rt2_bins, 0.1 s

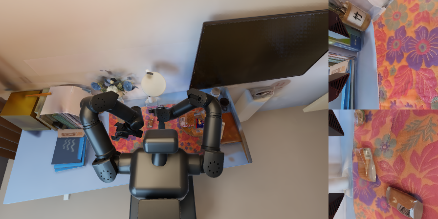R 489 25 99, 61 6 -79, -8 100 1, 102. L 269 327 178, 31 63 -71, -95 22 -23, 67. Camera -154 -27 1282, 47 1 -88, 0 -100 -1

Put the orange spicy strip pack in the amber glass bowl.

0 129 128 124 128 128 128 15 128 128 128 128 128 128 93
